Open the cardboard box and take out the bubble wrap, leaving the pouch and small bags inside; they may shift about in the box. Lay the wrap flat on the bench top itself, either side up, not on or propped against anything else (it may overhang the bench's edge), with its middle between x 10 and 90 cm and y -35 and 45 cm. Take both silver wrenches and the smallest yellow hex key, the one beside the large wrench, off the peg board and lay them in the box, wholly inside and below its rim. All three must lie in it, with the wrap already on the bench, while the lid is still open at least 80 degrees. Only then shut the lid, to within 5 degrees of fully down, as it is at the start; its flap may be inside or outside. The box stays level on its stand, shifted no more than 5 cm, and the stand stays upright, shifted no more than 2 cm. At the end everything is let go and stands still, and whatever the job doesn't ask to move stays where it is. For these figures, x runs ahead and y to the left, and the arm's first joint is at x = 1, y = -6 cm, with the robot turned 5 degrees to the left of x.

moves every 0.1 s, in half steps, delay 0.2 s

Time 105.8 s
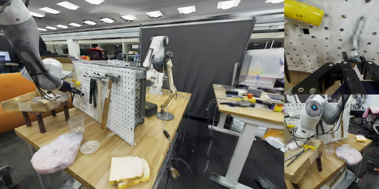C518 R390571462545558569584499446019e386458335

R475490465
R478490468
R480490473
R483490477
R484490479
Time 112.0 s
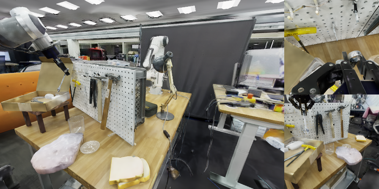C518 R381530441530589534563508423019e386435308

R479506454466526534490
R472508455468528535490
R466512460470528536490
R452518461475532538490
R441524463478534537490
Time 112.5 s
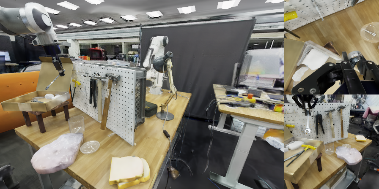C518 R378531430510599510543505410019e388435308

R430530464482538536490
R422534463488542534490
R419536459488546534490
R417536459492546533490
R422534456493546531490
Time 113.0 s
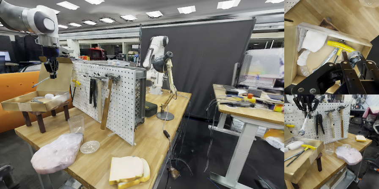C518 R365535424486599502521505402019e389435308

R429528455494544528490
R446518461495534519490
R456514464494530515490
R460510468495526513490
R464508472495524513490
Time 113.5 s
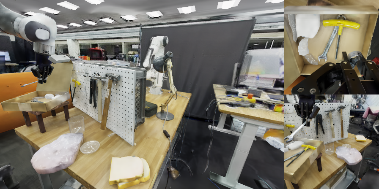C518 R354541419469595505498504400019e388434306

R467508475496520511490
R472506477497516509490
R479504482496512505490
R480502484496512505490
R478502485496512505490
